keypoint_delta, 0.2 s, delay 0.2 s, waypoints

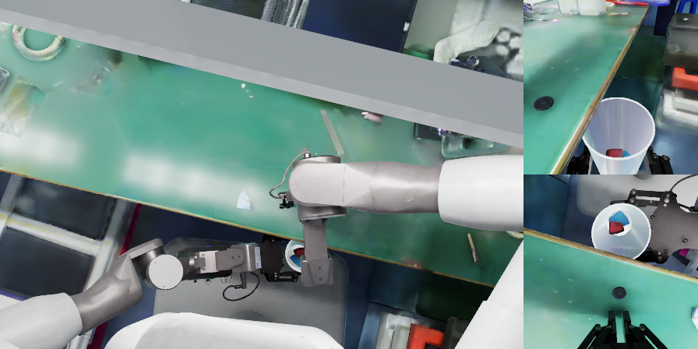R 73 1102 123, -1 100 5, -100 0 -6, 7. L 72 1184 30, 95 31 8, 9 -1 -100, 56. Camera 1113, 0 99 15, 100 0 0

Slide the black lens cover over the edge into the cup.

R501501497505499501496499500 L500500501500500512502499487
